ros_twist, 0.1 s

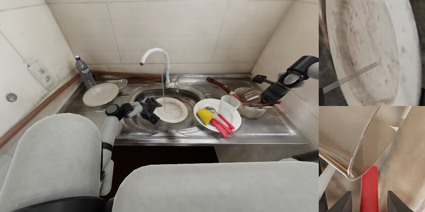R 510 -491 86, 25 -11 -96, 50 -83 23, 27. L 539 66 -1, 39 -67 -63, -32 54 -78, 70. Base. Camera 64 62 523, 70 -1 -72, -2 -100 -1

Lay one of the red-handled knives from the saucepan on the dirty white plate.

right_twist: {linear: {x: 0.020, y: 0.016, z: -0.039}, angular: {x: 0.05, y: -0.04, z: 0.03}}
right_gripper: {position: 0.027}
left_twist: {linear: {x: 0.000, y: 0.000, z: 0.000}, angular: {x: 0.00, y: 0.00, z: 0.00}}
left_gripper: {position: 0.070}
cmd_vel: {linear: {x: 0.000, y: 0.000}, angular: {z: 0.00}}
